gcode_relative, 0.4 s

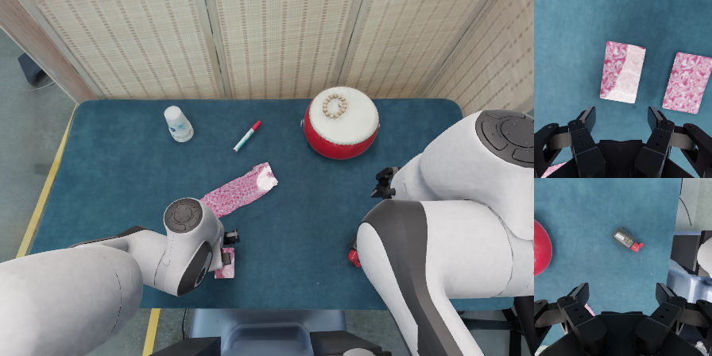R 338 -255 328, 4 1 -100, -100 1 -4, 85. L 350 111 51, 1 -2 -100, -16 99 -3, 66. Camera 199 -34 879, 39 0 -92, -4 -100 -2

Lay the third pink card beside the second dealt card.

T2 G91 G1 X92.8 Y20.8 Z1.2 A-0.7 B-0.2 C13.4 S65.7
